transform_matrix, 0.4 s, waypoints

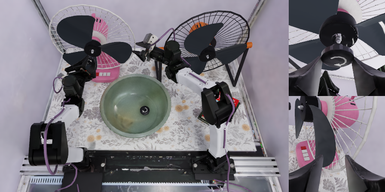R 485 62 304, 42 90 11, 83 -43 37, 39. L 426 285 270, 100 -1 -2, 2 36 93, 52. Camera -171 11 966, 51 1 -86, 1 -100 -1
right matrix: -0.375 0.825 0.422 0.485 0.065 -0.431 0.900 0.062 0.925 0.365 0.108 0.304; gripper: 0.039
left matrix: 0.001 0.019 1.000 0.426 0.932 0.362 -0.008 0.285 -0.362 0.932 -0.018 0.270; gripper: 0.052

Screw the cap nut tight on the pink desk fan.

right matrix: -0.304 0.865 0.399 0.489 0.017 -0.413 0.910 0.076 0.952 0.284 0.111 0.307
left matrix: 0.007 0.023 1.000 0.432 0.932 0.362 -0.015 0.283 -0.363 0.932 -0.019 0.273; gripper: 0.011
